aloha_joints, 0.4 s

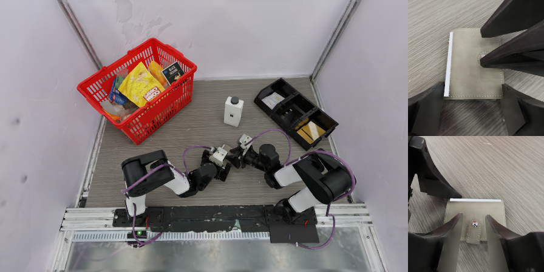R joints 30 87 10 62 -26 -6, 251 -77 63, 53 81 -24, 83 -55 -2, 33. L joints -67 108 31 52 -30 -12, 231 -35 19, 77 -53 -37, -57 -82 -1, 75. Camera -171 10 952, 50 2 -86, -1 -100 -3
[-1.162, 1.881, 0.536, 0.914, -0.526, -0.207, 0.86, 0.524, 1.521, 0.177, 1.075, -0.449, -0.100, 0.38]

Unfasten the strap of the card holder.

[-1.162, 1.881, 0.536, 0.914, -0.526, -0.207, 0.73, 0.528, 1.531, 0.156, 1.096, -0.421, -0.089, 0.39]
